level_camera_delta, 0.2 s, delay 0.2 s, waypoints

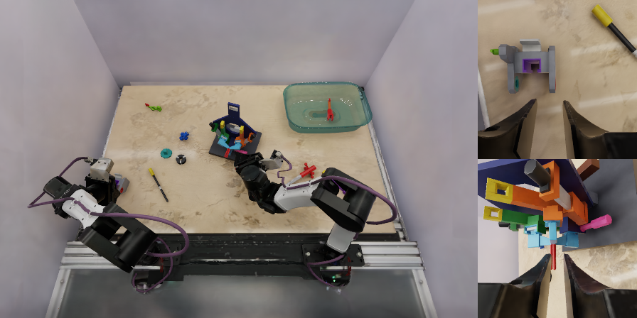R 7 840 479, -12 24 96, 49 86 -15, 17. L -437 878 355, 12 70 70, 98 2 -18, 30. Camera 954, 0 87 48, 100 0 0

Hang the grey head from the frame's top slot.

R501500500500500499500 L503505497498500497501
